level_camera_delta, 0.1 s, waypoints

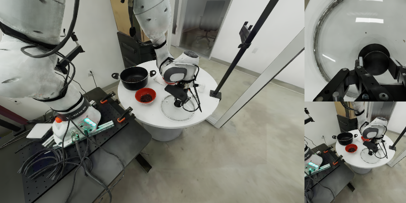R 170 543 456, 0 100 0, -69 0 73, 46. Camera 595, -3 76 65, 100 3 0

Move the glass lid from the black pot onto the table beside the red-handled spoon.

R500500500500500500520
